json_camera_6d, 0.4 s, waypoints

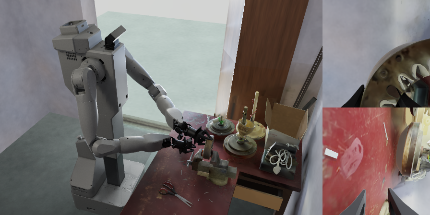R 223 280 1945, 91 27 33, 41 -77 -49, 28. L 286 198 1653, 79 36 -50, -2 82 57, 35. Base. Camera 1365, 0 -83 -56
{"right": {"position": [0.223, 0.280, 1.945], "rotation": [-0.122, -0.581, 0.804, 0.407, -0.769, -0.494], "gripper": 0.028}, "left": {"position": [0.286, 0.198, 1.653], "rotation": [-0.618, 0.437, -0.654, -0.018, 0.824, 0.567], "gripper": 0.035}, "base": [0.000, 0.000, 0.000]}

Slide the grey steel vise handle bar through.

{"right": {"position": [0.224, 0.288, 1.932], "rotation": [-0.046, -0.559, 0.828, 0.396, -0.771, -0.499], "gripper": 0.000}, "left": {"position": [0.287, 0.196, 1.652], "rotation": [-0.619, 0.433, -0.655, -0.014, 0.828, 0.561], "gripper": 0.000}, "base": [0.000, 0.000, 0.000]}
